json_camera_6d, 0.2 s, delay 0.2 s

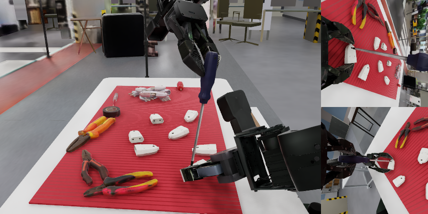R 97 -74 615, 29 89 -34, 82 -4 58, 26. L 80 142 687, -44 25 86, 85 -19 50, 61. Camera 395, 0 -93 -36
{"right": {"position": [0.097, -0.074, 0.615], "rotation": [-0.502, 0.447, 0.741, 0.816, -0.041, 0.577], "gripper": 0.026}, "left": {"position": [0.080, 0.142, 0.687], "rotation": [-0.292, -0.948, 0.129, 0.847, -0.193, 0.495], "gripper": 0.061}}

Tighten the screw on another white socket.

{"right": {"position": [0.097, -0.069, 0.617], "rotation": [-0.500, 0.445, 0.743, 0.817, -0.040, 0.575], "gripper": 0.000}, "left": {"position": [0.080, 0.142, 0.687], "rotation": [-0.292, -0.948, 0.130, 0.847, -0.193, 0.496], "gripper": 0.050}}
